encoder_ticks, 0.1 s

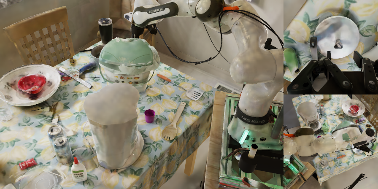R joints -63 71 41 -59 -34 126 -49, 631 -486 113, 19 8 -98, -35 94 1, 55. Camera 198 908 1058, 20 -72 -66, -96 -26 0
1332,2859,2510,1378,1665,3477,1487,55

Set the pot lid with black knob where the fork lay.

1329,2856,2508,1369,1666,3482,1488,55
